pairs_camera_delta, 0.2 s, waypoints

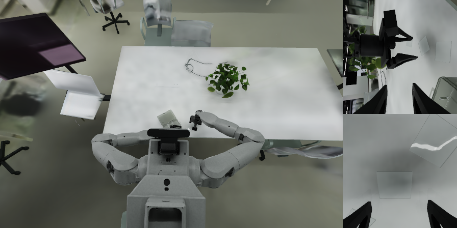R 231 86 1362, 0 37 93, -97 -23 9, 67. L 75 126 1238, 85 -25 46, -22 62 76, 30. Camera 1339, -1 -38 -92

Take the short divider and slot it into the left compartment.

R: position x=+5 y=+10 z=+12 rotation rx=-0.3 ry=+0.3 rz=+0.3 grip=+1 | L: position x=+0 y=+0 z=+0 rotation rx=+0.1 ry=+0.3 rz=+0.2 grip=+2
